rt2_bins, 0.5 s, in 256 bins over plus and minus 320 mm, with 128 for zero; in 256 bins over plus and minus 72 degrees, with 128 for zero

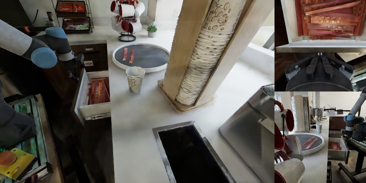R 335 164 -47, 1 0 -100, -44 -90 0, 1. Camera 271 -527 403, 47 56 -68, 78 -63 2

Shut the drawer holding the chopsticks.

0 138 123 127 124 119 128 254
